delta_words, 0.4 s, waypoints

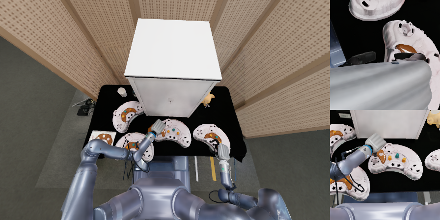R 376 814 34, -50 78 39, 42 -17 89, 35, tips 5 99 113, -7 130 139, -14 88 86, -30 82 72, -47 87 67. L -25 817 166, 4 100 2, 52 -4 86, 49, tips -13 101 122, -5 140 141, 8 84 88, 24 83 75, 41 91 65. Camera 901, 2 93 37, 100 -2 0

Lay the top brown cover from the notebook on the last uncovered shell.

R open 4t500500499l500500500 L right 97 up 4 near 6 tipnear 1 tipleft 2 close 49t500500500i500500500
